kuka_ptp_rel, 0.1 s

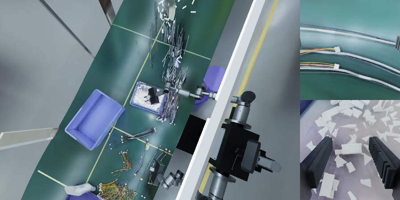R joints 157 -95 -88 -24 19 57 -36, 699 -142 57, 53 35 -78, 55 -83 0, 36. L joints -110 -85 107 -132 -7 134 -23, 392 401 124, 28 2 -96, 2 -100 -1, 92. Camera 573 20 1331, 6 -13 -99, -92 -39 0

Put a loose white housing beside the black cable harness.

R: PTP_REL {A1 -0.01, A2 0.04, A3 0.03, A4 0.37, A5 0.07, A6 -0.33, A7 -0.22}
R: GRIP(35.5)
